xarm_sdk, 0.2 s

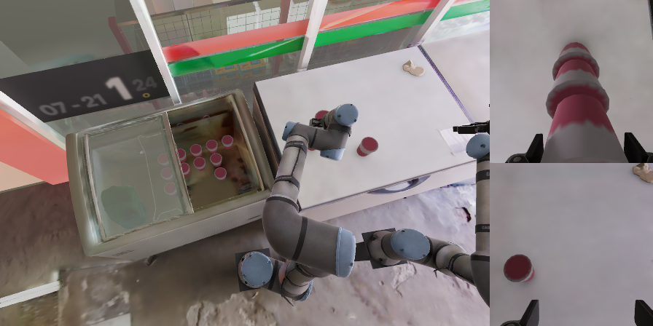R 378 -554 971, 50 3 -86, 4 -100 -2, 87. L 548 -89 817, 39 -10 -91, 24 97 0, 78. Camera 3 350 1839, 38 -6 -92, -15 -99 0
right.set_servo_cartesian([378.2, -554.5, 970.8, -178.8, -30.4, 1.7])
right.set_gripper_position(845)
left.set_servo_cartesian([547.7, -89.4, 817.2, -179.9, 24.0, 166.3])
left.set_gripper_position(757)

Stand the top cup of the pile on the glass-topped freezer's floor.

right.set_servo_cartesian([378.2, -554.5, 971.0, -178.8, -30.4, 1.7])
right.set_gripper_position(846)
left.set_servo_cartesian([535.9, -25.6, 835.3, -180.3, 22.7, 154.8])
left.set_gripper_position(372)
